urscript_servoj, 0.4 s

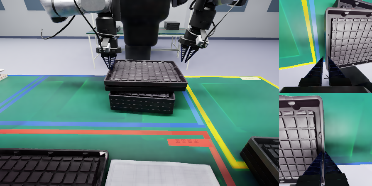R joints -54 -60 57 -136 -62 92 -6, 258 -158 137, 15 2 -99, 0 -100 -2, 8. L joints -40 84 -37 -131 89 76 33, 255 220 181, 0 -20 -98, 1 -98 20, 18. Camera 915 -4 406, -84 0 -54, -1 100 1
servoj([-0.9507, -1.0399, 0.9950, -2.3700, -1.0771, 1.6064, -0.1075]) # right
rq_move(234) # right
servoj([-0.6903, 1.4718, -0.6463, -2.2863, 1.5547, 1.3324, 0.5809]) # left
rq_move(211) # left

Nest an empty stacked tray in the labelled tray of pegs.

servoj([-0.9599, -1.0480, 1.0356, -2.3715, -1.0623, 1.5767, -0.0940]) # right
rq_move(255) # right
rq_move(213) # left
